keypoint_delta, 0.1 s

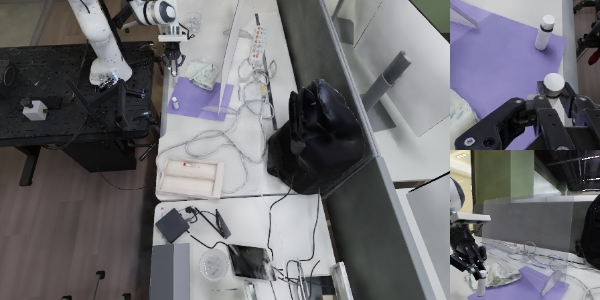R -264 1030 975, 2 72 -69, -99 -9 -13, 22. Camera 1150, 0 89 45, 100 0 0

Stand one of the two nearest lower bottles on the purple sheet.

R501509467486485486528491493
